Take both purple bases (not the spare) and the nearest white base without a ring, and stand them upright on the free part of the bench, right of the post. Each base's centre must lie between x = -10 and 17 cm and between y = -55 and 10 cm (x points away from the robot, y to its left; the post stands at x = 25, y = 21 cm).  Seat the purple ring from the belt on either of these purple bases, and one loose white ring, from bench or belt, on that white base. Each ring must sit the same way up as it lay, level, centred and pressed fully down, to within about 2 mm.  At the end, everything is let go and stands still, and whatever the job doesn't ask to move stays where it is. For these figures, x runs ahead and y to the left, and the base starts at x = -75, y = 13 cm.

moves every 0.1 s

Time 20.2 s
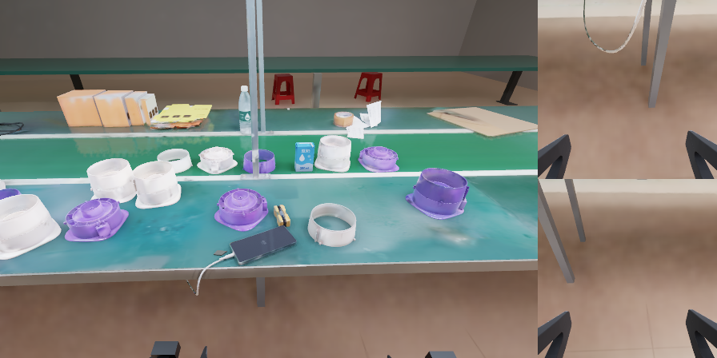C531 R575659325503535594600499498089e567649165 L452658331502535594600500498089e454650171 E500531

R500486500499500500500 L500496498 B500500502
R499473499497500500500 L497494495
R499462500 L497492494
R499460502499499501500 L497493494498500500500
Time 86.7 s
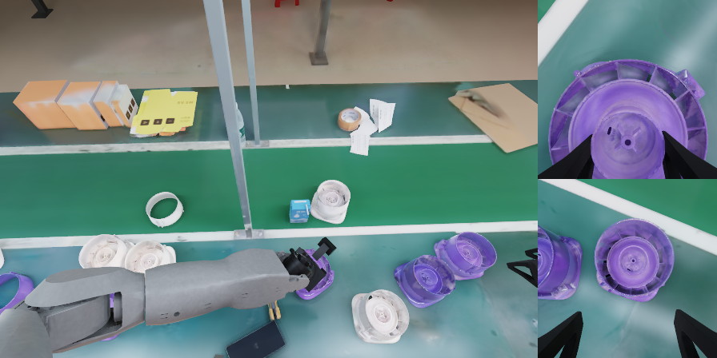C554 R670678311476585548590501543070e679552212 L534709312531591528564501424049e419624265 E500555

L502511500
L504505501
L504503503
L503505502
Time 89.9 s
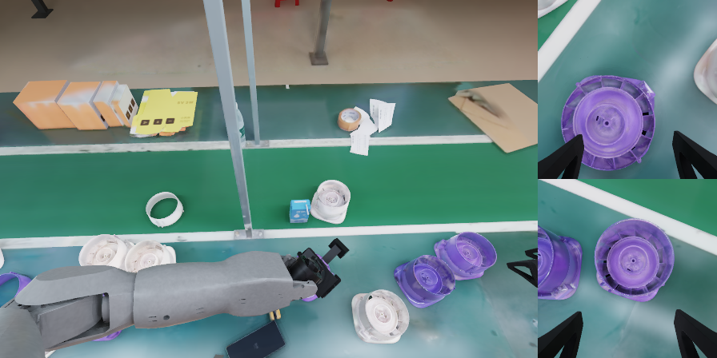C554 R670678311476585548590501543070e679552212 L540693305536588530562501422069e417622266 E500555

L512480476502503496500
L512478480503502496500
L511479481503501497500
L511480477502502497500
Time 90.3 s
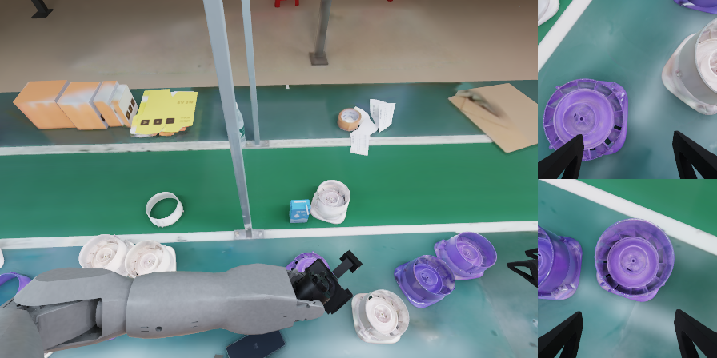C554 R670678311476585548590501543070e679552212 L545685296541585532560501420069e416623265 E500555

L513479475502503496500
L513479476503503496500
L508488486502501498500
L503497494
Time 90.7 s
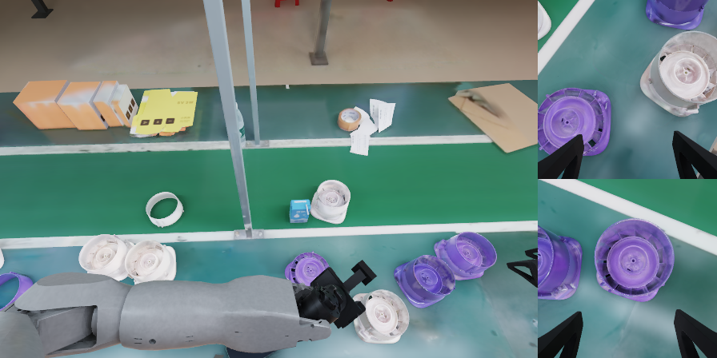C554 R670678311476585548590501543070e679552212 L549677290546582533558501418069e416624264 E500555

L499502499
L499502501
hold
hold
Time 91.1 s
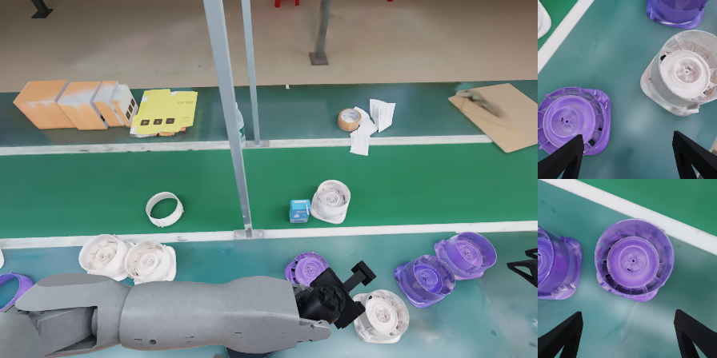C554 R670678311476585548590501543070e679552212 L549677290546582533558501419069e416624263 E500555

hold
hold
hold
hold
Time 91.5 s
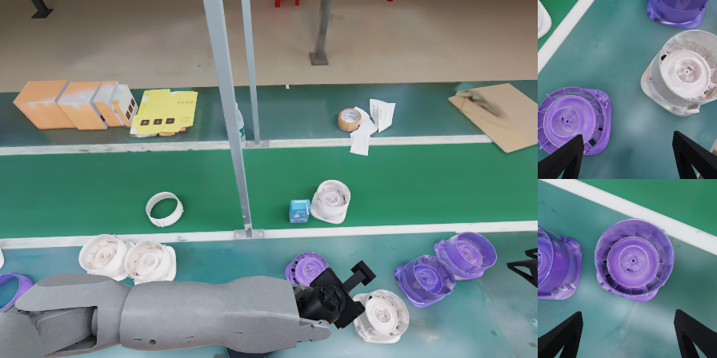C554 R670678311476585548590501543070e679552212 L549677290546582534558501419069e416624263 E500555

hold
hold
hold
hold
